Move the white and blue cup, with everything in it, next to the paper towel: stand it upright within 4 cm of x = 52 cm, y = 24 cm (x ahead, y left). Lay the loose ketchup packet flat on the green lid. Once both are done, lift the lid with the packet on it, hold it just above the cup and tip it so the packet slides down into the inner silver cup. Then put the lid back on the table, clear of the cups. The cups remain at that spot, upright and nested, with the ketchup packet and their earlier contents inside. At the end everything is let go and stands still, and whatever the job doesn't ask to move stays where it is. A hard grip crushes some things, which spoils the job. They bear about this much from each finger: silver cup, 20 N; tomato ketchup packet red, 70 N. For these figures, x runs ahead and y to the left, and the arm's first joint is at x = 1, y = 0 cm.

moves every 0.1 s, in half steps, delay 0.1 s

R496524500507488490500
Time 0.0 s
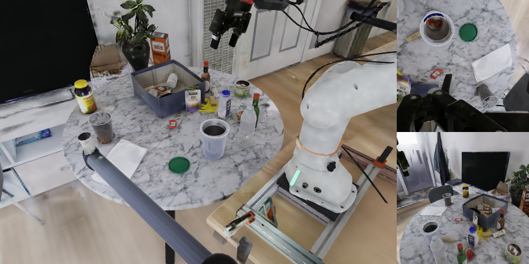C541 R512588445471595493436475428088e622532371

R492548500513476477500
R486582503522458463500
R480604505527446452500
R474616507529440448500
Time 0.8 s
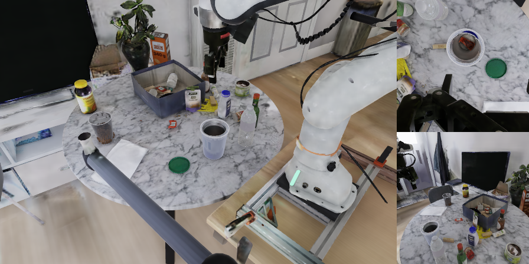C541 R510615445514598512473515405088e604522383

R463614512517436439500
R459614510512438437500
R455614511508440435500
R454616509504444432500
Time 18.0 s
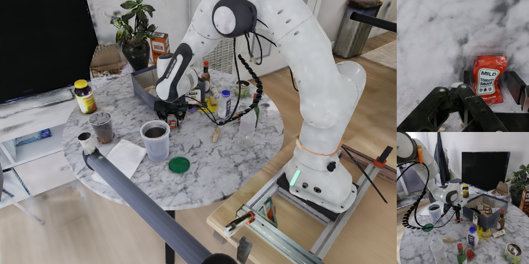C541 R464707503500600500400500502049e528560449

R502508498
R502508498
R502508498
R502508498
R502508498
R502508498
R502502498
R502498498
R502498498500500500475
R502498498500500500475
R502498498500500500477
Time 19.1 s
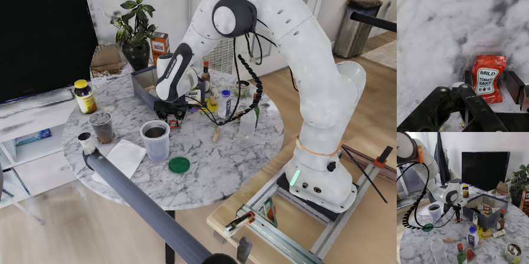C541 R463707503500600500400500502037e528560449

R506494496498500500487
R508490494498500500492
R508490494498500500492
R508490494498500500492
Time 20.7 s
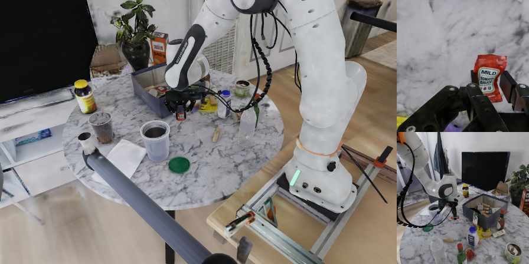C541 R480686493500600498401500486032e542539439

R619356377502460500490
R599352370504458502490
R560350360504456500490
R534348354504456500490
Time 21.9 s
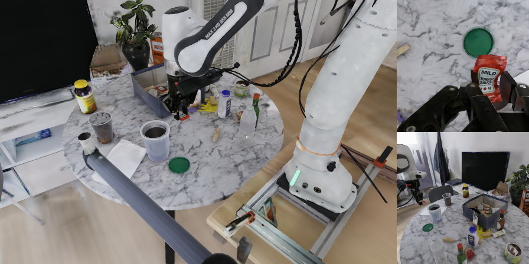C541 R478649437499600499425499434032e570517406

R486654497
R490654507
R490648509
R489642511
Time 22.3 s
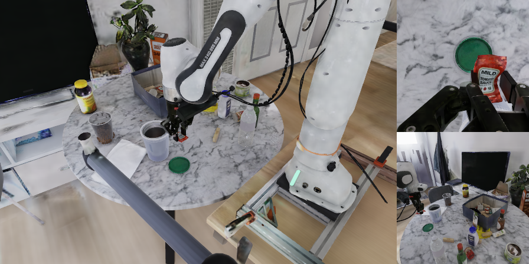C541 R478671435500600498427499432032e556522415

R487636511
R482632507
R478614505
R476600505
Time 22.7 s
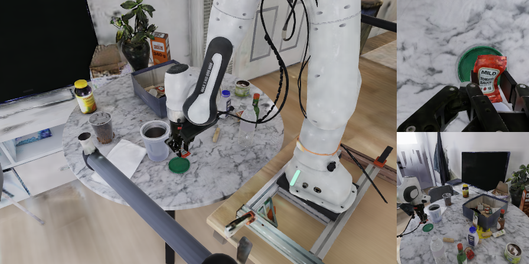C541 R479691436501600498426499432032e541531423

R474574505
R476556505
R476530505
R480512505
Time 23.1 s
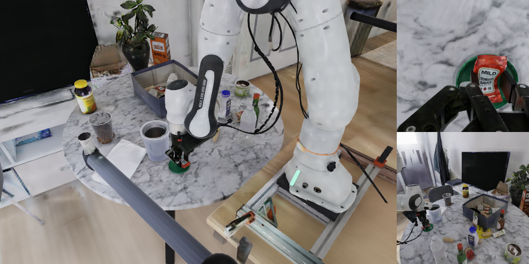C541 R479702436501600498426499433032e533538426

R480500505
R482494505
R484494505
R486494505
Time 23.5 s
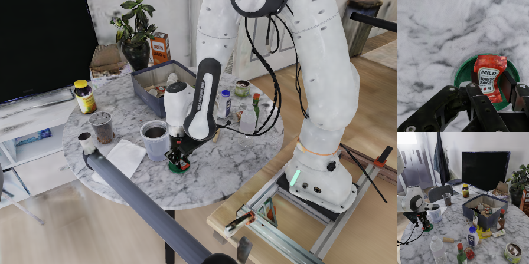C541 R478703436501600498426499433032e531540426

R490496503
R494496502
hold
hold
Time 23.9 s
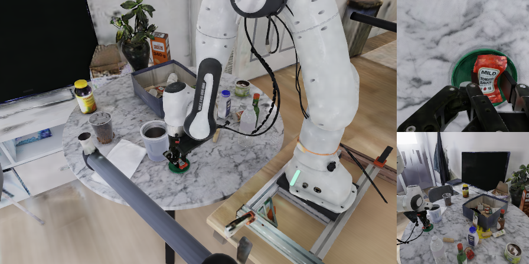C541 R476702436500600499426500433032e531540426

hold
hold
hold
R500498500500500500515
R500498500500500500515
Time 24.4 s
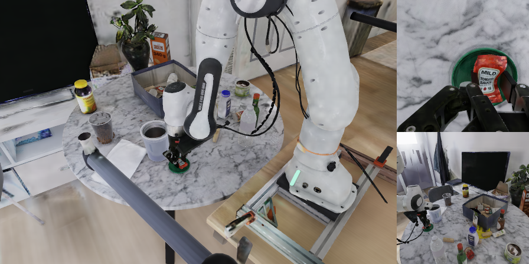C541 R476702437500600500426500433032e531540426

R500498500500500500515
R500498500500500500506
hold
hold
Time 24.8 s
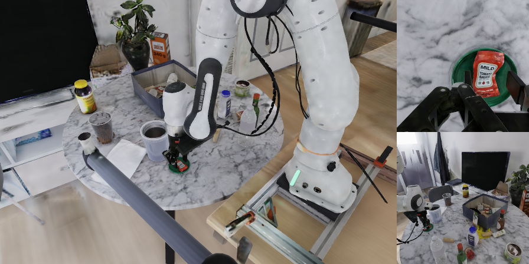C541 R476702437500600500426500433047e531540426

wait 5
R502490500
R502480500
R509476510
R519474519
R536480534500500498473
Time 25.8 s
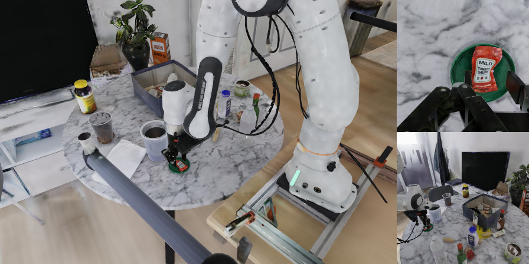C541 R475700438498600500425499434047e532539426

R549488543500498496473
R546492537500496496476
R540504532498496496486
R533512524498496498495
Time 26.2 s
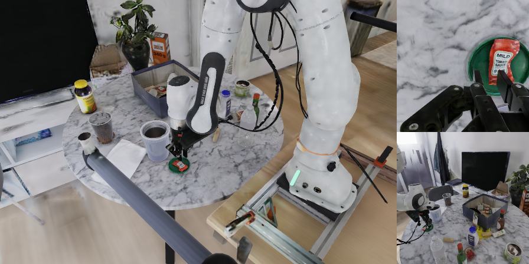C541 R479699444499600501424500435020e534537428

R525512515
R518520507
R512524503498494500500
R508530500498494500500
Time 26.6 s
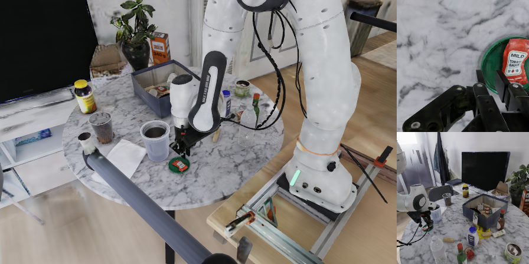C541 R482700445500600500424500435020e535538429

R508530500
R506532502
R504534502
R500532504
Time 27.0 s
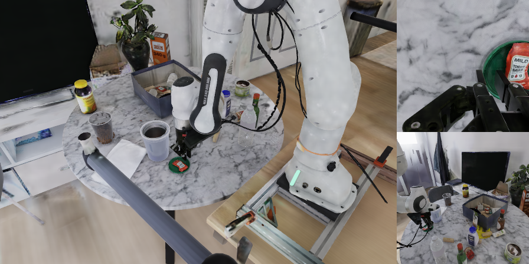C541 R483703445500600500424500435020e534539430

R498528502
R496522502
R496518502
R498516504
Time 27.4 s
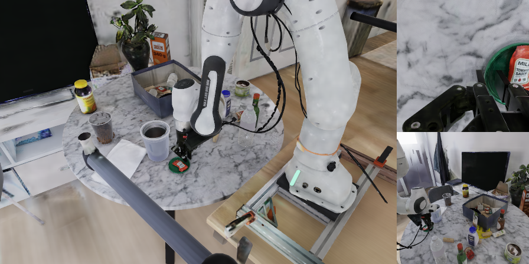C541 R483704445500600500424500435020e533540431

R498514504
R498514504
R498514502
R498512502
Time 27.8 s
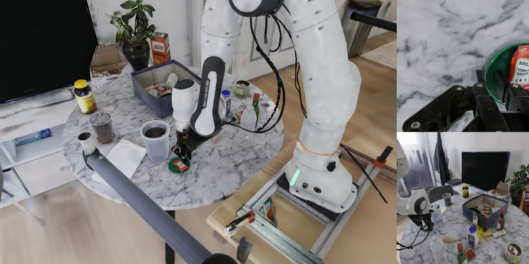C541 R483705445500600500425500434020e532541431

R500508500
hold
hold
hold
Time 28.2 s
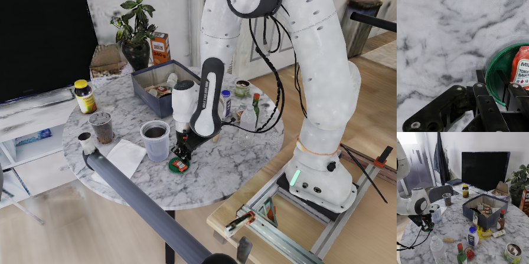C541 R482706446500600500426500433020e531541431

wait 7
R500502500
R502500500
R502500500500500498481
R502500500500500498481
R502502500500500498483
R504502500500502498493
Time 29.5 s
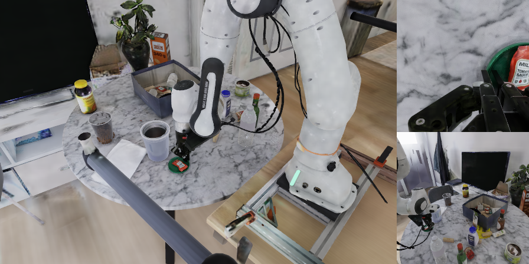C541 R482706446499600500426499433003e531542431

R504500498
R504500498
R504500498
R504500498
R504500498
R504500498
R504500498
R512474493
R519448487
R529400480
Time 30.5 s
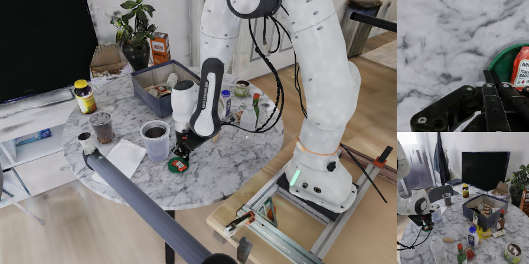C541 R483705446500600500426500433003e533540430

R535354474
R531314476500506502498
R529290486502508504498
R530284496504510504498
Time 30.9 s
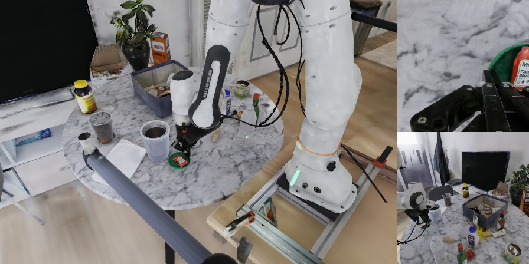C541 R484689442502600498423500436003e544530424

R528286500504510504498
R517298513504516504498
R503308526504520504498
R471372560504526504498
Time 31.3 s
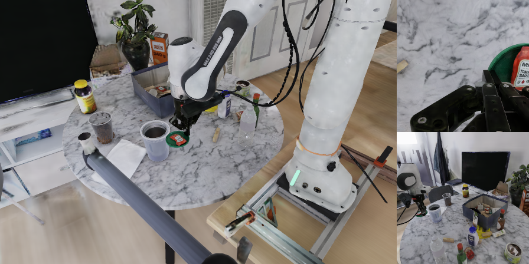C541 R484661443502600499418501443003e562519413

R439432588502534504498
R416496607500538502498
R403540620500540500498
R401562618500536498498
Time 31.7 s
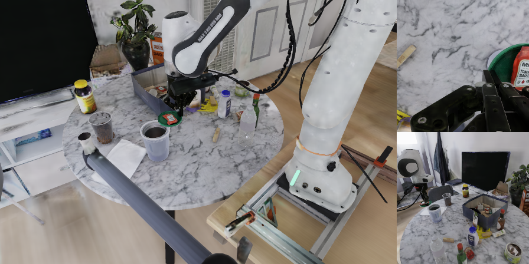C541 R475653455499600500410499457003e563520414

R398566614500532498498
R407560597500528500498
R419548585502524502498
R440536564502516502498
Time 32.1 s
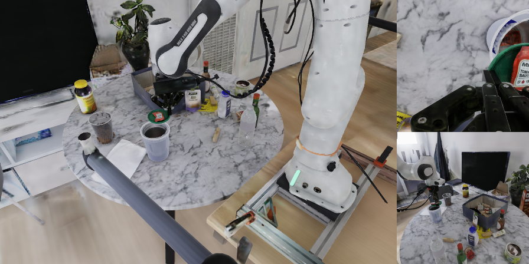C541 R464664468501600499404501472003e549527425

R457526547504510502498
R472510532504506502498
R481498521504504504498
R485488517
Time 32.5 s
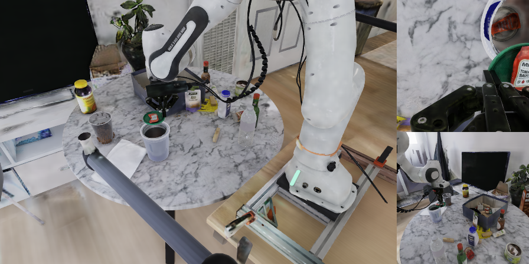C541 R460669472502600498403501475003e543532430

R489484515
R491482515
R493484512
R495486512
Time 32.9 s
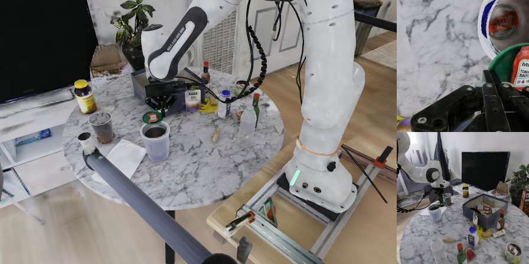C541 R459669473501600499403501476003e543532431

R496488508
R500492506
R502492502
R504494500
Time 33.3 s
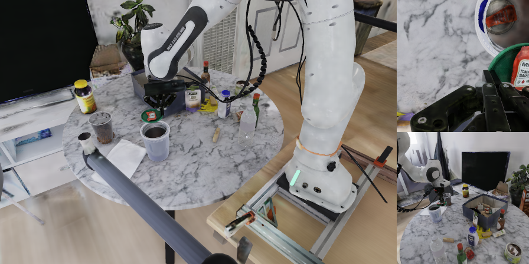C541 R458668474500600500403500476003e543532431

R504496498
R504498496
R506500494
R506502494
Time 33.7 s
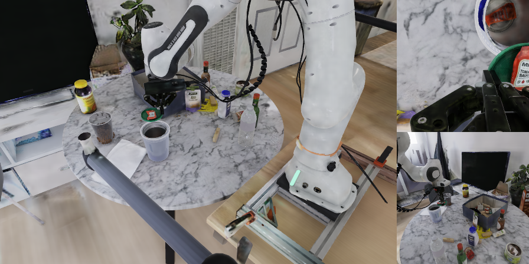C541 R458667474500600500403500476003e544532430

R504500494
hold
hold
hold
